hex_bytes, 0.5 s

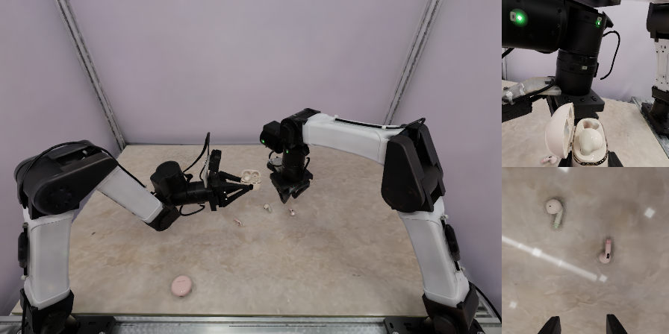R 107 535 507, 1 100 3, 88 -2 47, 32. L -23 453 470, 99 -10 9, 7 -19 -98, 23. Camera 642, -1 64 77, 100 1 0

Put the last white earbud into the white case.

9777459A38B37D7B1FA02800800800800800800D06
